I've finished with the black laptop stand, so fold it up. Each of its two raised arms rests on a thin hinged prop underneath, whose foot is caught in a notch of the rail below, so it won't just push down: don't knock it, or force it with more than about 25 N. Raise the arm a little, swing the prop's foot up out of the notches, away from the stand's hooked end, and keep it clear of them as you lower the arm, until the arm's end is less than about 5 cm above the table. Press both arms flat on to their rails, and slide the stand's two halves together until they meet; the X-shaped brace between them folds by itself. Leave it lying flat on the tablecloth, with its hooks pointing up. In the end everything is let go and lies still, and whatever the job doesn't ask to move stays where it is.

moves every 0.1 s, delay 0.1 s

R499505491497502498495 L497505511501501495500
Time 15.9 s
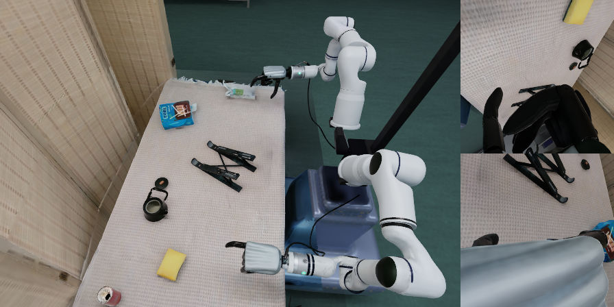C555 R530719497455567441412454514105e607648514 L505719308459571557414449503101e584650279

R497509482494504495495 L494509522503501490500
R496512476491505493495 L491510532505502487500
R495512475491505494500 L489509534505502486500
R497510480493504495500 L491507527504502490500
R497509480493504495500 L490506527504503490495
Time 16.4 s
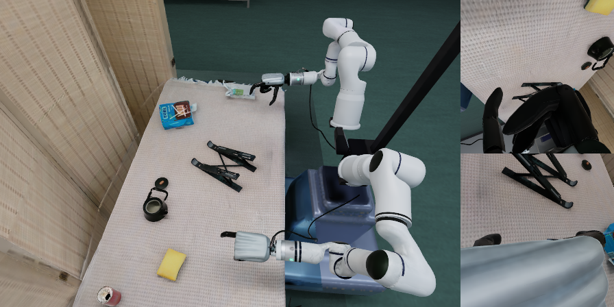C555 R529723487457565437410463525099e606650514 L502724320474574562406465503101e577645281

R496509479492505494500 L489509529505502488495
R496508479492504495500 L489504528505502490500
R496508480493504495493 L490506528504503490500
R496509477492505494493 L488507531505503488500
R497507479492504495500 L489505529505503490500
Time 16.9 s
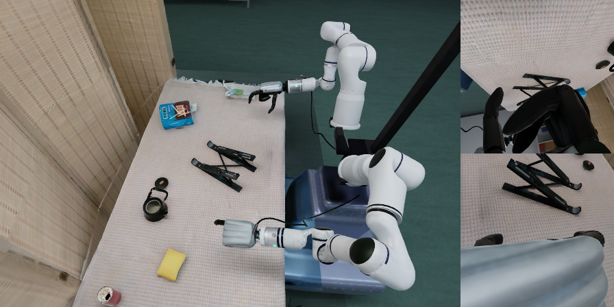C555 R527728477458561433410476535093e604654514 L497728333491572569401484504099e567641285

R497508480492504495500 L488505527505503491495
R496509478492505494500 L487508529505503489495
R496508478493504494500 L489506527504503491500
R496508479493504494493 L490507528505503491500
R496510477491505494493 L489510531506503489500
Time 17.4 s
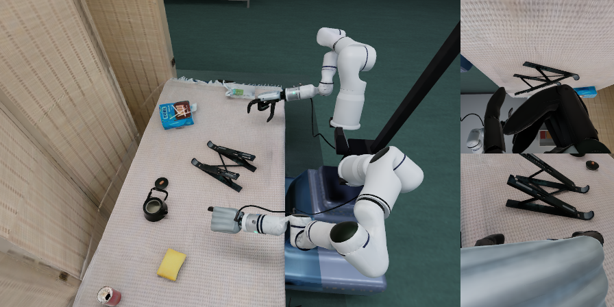C555 R526732467458557429411490544089e601660512 L491732347506566575400501508093e557639292

R497508479492504496500 L491508527505503492500
R497510480493505495500 L492509526506504492495
R496512477492506494500 L492513529507504489495
R496510479492504495500 L492509525505504492500
R496512480493504495494 L495511526505504492500
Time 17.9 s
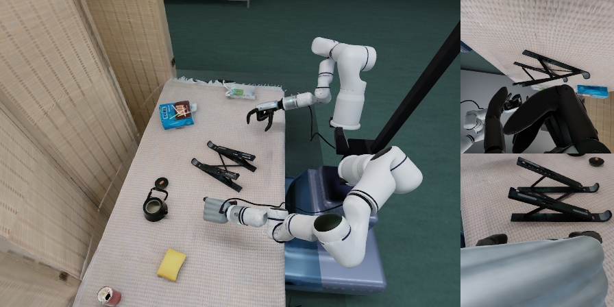C555 R525737456458551425415505552084e597670508 L486737361521554581402516514088e551644298

R496515476492505494494 L495515529506505489500
R497512479493504495500 L497512524505504491500
R497513481494504495500 L498513520506503492500
R496516481493505495500 L500517520506504492500
R497516479493504495500 L501516521507504491500
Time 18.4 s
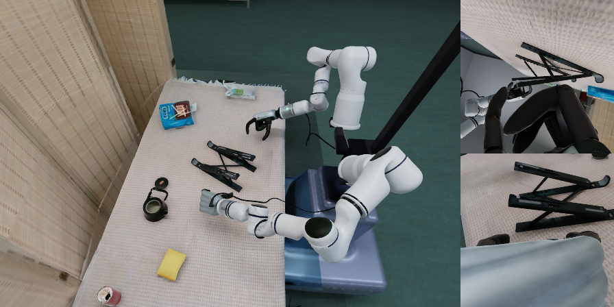C555 R523744446456546423420519557077e593678502 L484744373535543583407529524088e549658302

R497514484494503496500 L501513517506502493500
R498511487496503497500 L501511513505501494500
R499509490497502497500 L503509510503502495500
R499507491497501498500 L501506509503501496500
R498506494498501498500 L501505507503501497500
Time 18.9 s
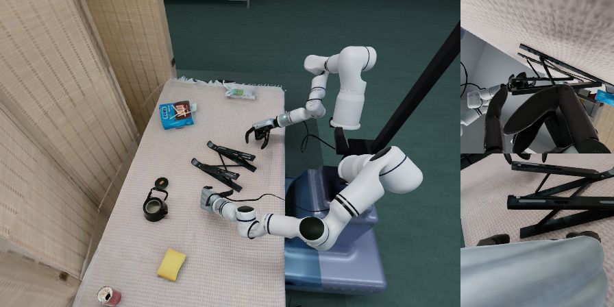C555 R522750439455543421424529559077e591684496 L485750379543532584412536531088e550672309

R499506493498501498500 L501505507503501498500
R499505493498501499500 L501504507502501498500
R499505494498501499500 L501504507502501498500
R499505494498501499500 L501504506502501498500
R499503496 L501502504
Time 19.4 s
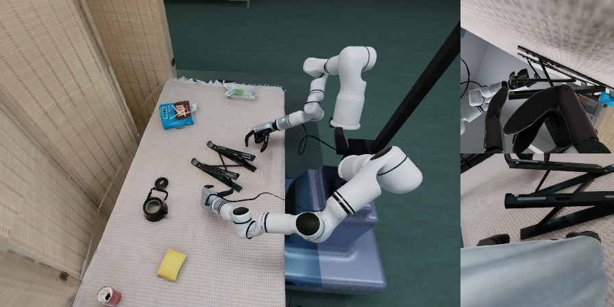C555 R522753436455542421426532559077e590686494 L486753382546528584414538534088e549676314

R500501497 L500500502
hold
hold
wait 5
R493508490 L506507512500501500500
R487516480 L513514524501502501500
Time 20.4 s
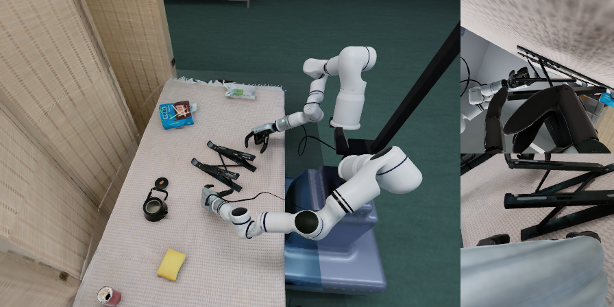C555 R521754435455542421427533560077e589688492 L486754383546527585414538534088e549677316

R491512481 L513512521
R490507481 L513508518
R485507480 L513508518
R487505479 L516507519
R492503486e482500488 L512505513
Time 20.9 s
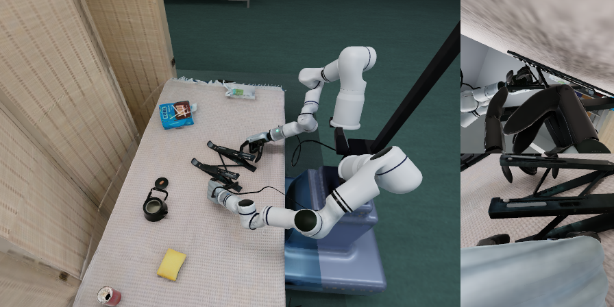C555 R515759425455541421427533559077e584692484 L492758394547526584415537536088e549679318

R495501495498500496500e481492499 L505504506497499498500
R496501500497499492500 L501503502494497496500
R494500505497499491500 L498502501493498496500
R495500504496499491500 L500502501493499497500
R498498502491501490500 L500500500494498492500
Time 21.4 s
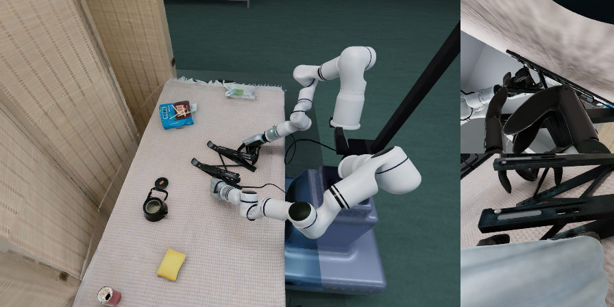C555 R512760423461542418430545556077e576688485 L493759398545528585416546529088e544672322

R501497502487503488500 L500497499495498488500
R503496500485504487500e494480518 L500495499495497485500
R504497499485504487500e493479516 L500494499494496485500
R509496495487504496508 L504492497502494488500
R513495491489504504508 L509491495509493491500
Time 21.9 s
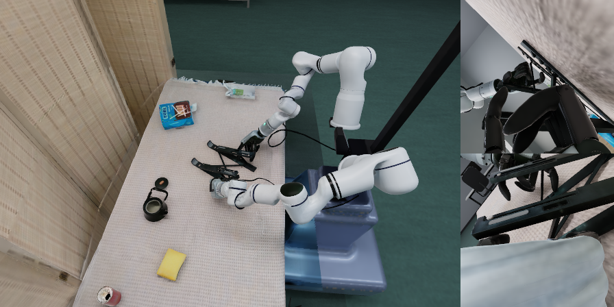C555 R512757423461530413443566548077e575681491 L494757398545523586427565521088e539666328

R513492490491504508508 L510488491514490492500
R509489494493504508508 L509485493515489493500
R506486497493504504506 L506483494513489491500
R503485499492504500500 L504482495510489490500
R500491501495503499500 L501488497506493494500
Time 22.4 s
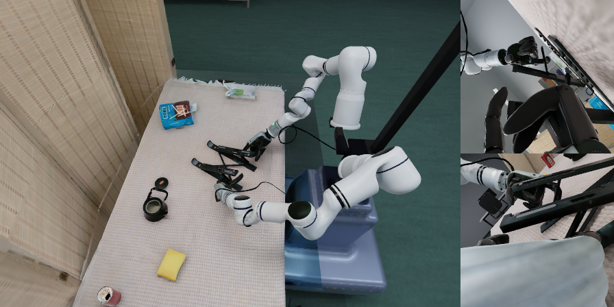C555 R516752420453512413441569542080e588686493 L498750395531497595433570524088e544670318

R500498503 L501497498
hold
hold
hold
hold
hold
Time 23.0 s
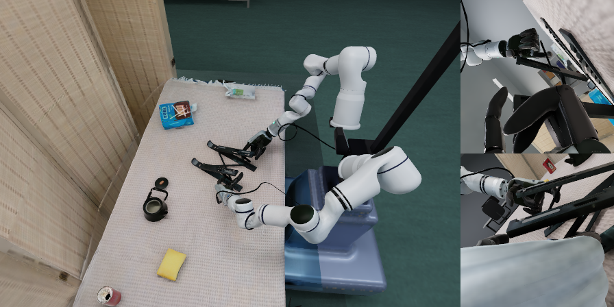C555 R516751420451510413442570541080e589686494 L498748395528493596434571524088e545669315

hold
hold
hold
R499493500496501494500 L498493501500497492500
R498486501491502487500 L497487503500493485500
R495485502490502485496 L494487503498492485494
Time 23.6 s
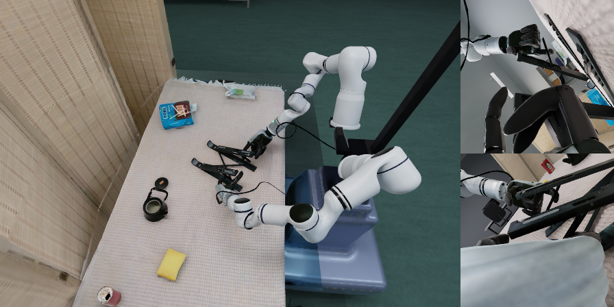C555 R516749420451510414447575539080e586683496 L498746396523490597440577522088e544668316

R495487503490502486500 L494490502498492486494
R494492502491502487485 L493494502497493488485
R493496503493502488485 L492498502496494490488
R493499500496501491476 L494502502496496494483
R494501499499501494484 L497505502496498496488
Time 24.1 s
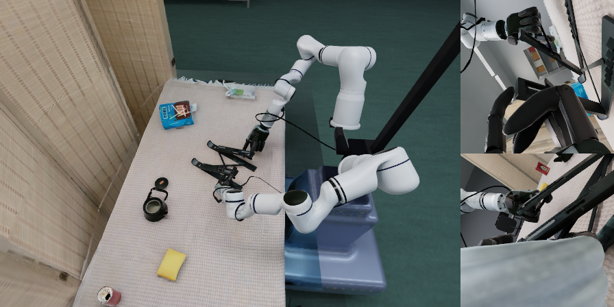C555 R514745423450510414468590529062e575669501 L494743397506490599456589512065e539663322

R499505496502500497487 L502509499496504501488
R502508496504499500495 L504510497495509507494
R506513494506499501493 L507515495495512510490
R508516492507499502500 L509518494494515512493
R509519492507498502493 L509522493493514511491
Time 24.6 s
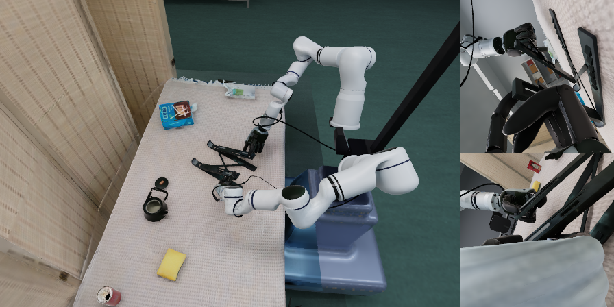C555 R513749421449516415471589535038e571670497 L497748396519498598450586511042e538663326

R509520493508499501500 L508524493492514510494
R507518494507499500500 L508522495489515509494
R505515494506499499500 L505518496488514509500
R506508502503499500500 L499509493492509506504
R509502507 L495503488497503503506
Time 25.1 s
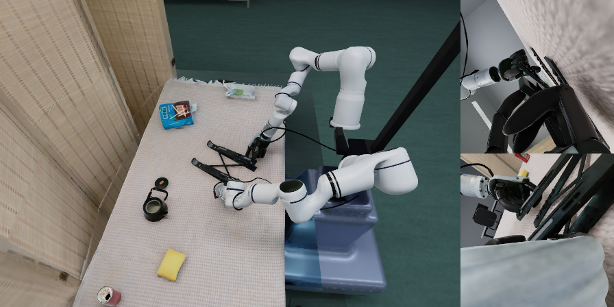C555 R517757419450525417469584544031e570676492 L500758394541518590440579511030e538664330

R512498514501499501513 L491498483499500504512
R512495516501499502513 L489495481500499505510
R507498511500500501505 L493496487499500503506
R501484506503497503518 L496483496500502506516
R498468502505493505518 L498469502501505509516
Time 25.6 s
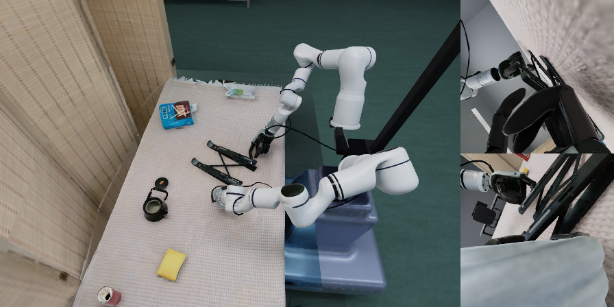C555 R521754425451525416466583545041e574674497 L497755388541522589434575512040e538661325

R496476502504495504511 L497477499501504507510
R498494502 L498493496500501503505
L500501497
L499501498
L499501498
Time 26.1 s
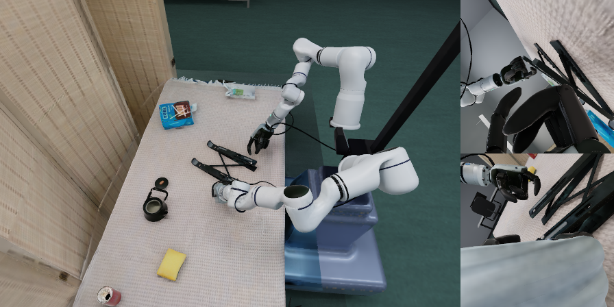C555 R520748425454526415461580546048e572670498 L497749389542523588430570515048e538654321

L499501498
L499500498
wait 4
R493496496501500502519 L502499508501501504519
R485491492502500504519 L504497516502502508519
R484495489502499505525 L508502519503503509523
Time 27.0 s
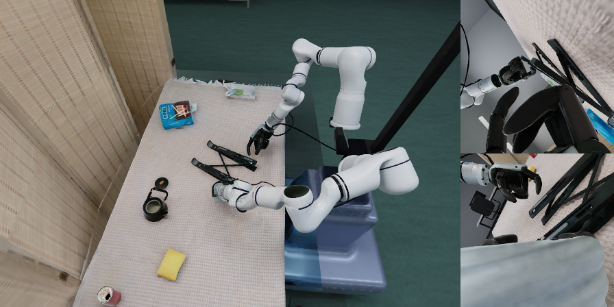C555 R519747424454527415460579547059e571671497 L496749390541525588428567515059e538654321

R487503490502499505518 L508507517503503509516
R493513494501500502510 L507514510501502504509
R497519498 L505518506
R500518500 L501516503
R501515499 L501513502
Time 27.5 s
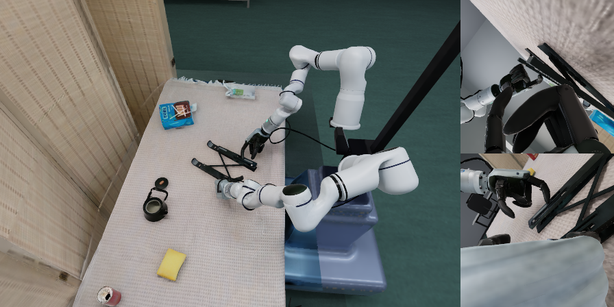C555 R514752421453526416456576548077e569675492 L499754395541527587422560519075e538656322

R500507500 L500505501
R500501501 L500500501
R499496512 L490496497
R498494523 L479494494
R494501527 L475500497
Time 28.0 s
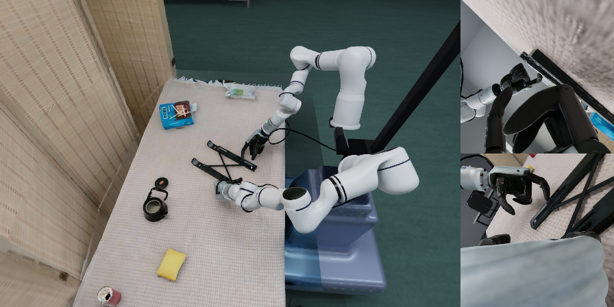C555 R514754424454526415456576548077e570675493 L496756393542527586422560519075e538660323

R492509522 L479509502
R490509509 L490509509
R490506500 L497504514
R490501488 L505501518
R490499484 L509500518
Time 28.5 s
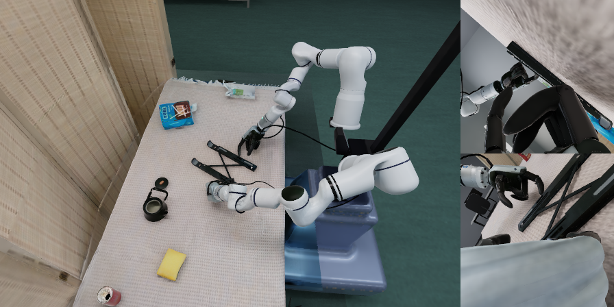C555 R509757429453527416456576549077e570673495 L489759396540526588422561518075e539667329

R489499484 L512500518
R490497483 L514499518
R491496483 L513499516
R493497486 L510499513
R494497489 L509499512
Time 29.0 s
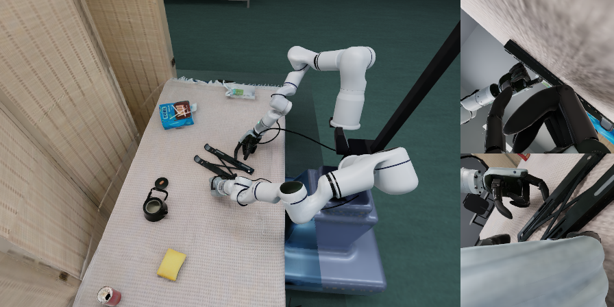C555 R506757424453527416456575549077e566674490 L492759401540527588422560517076e538665330

R495497490 L508499511
R494497489 L508499511
R494497489 L508499511
R494497489 L509499511
R496497492 L507499508
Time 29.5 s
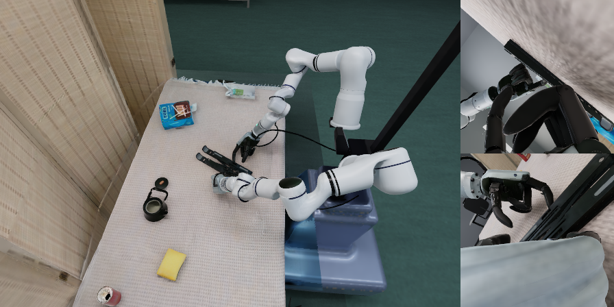C555 R504757421453527416456575549077e564675487 L494759404540527588422560517076e537663332

R498496494 L505499505
R499497496 L504499504
R499497496 L504499504
R499497496 L504499504
R499497496 L504499504
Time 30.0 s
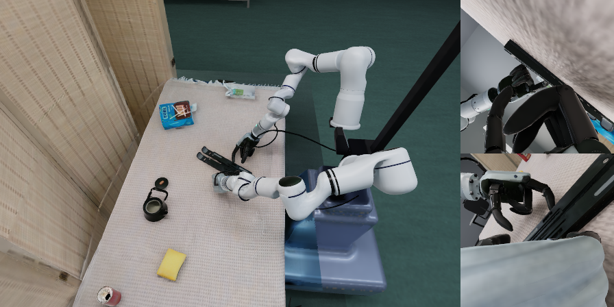C555 R503757420453527416456575549077e563675487 L495759405541527587422560518076e537663333

R499497497 L503499504
R499498498 L501499503
R499499498
hold
hold
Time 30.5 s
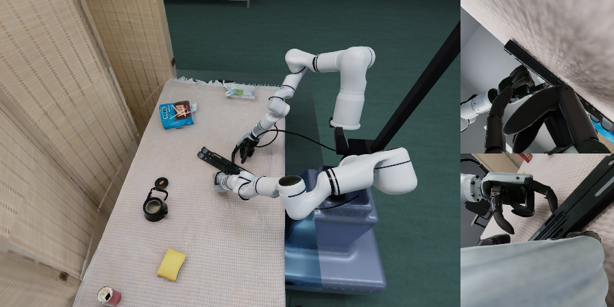C555 R503757419453526416456576548077e563675487 L496759406541527587423560518076e537663333

hold
hold
hold
L500500500
R499500499 L501500501
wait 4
